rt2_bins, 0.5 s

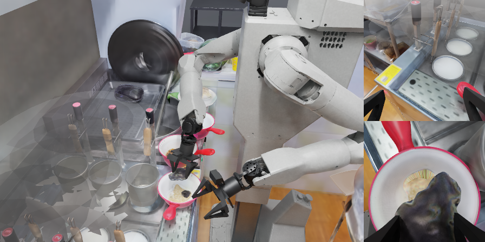R 336 214 119, 18 37 -91, 89 -45 0, 58. L 237 428 192, 80 47 -38, 50 -86 0, 89. Camera 217 1082 982, 11 -82 -56, -99 -13 0

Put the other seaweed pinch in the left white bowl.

0 129 132 127 128 128 128 93 128 128 128 128 128 128 2
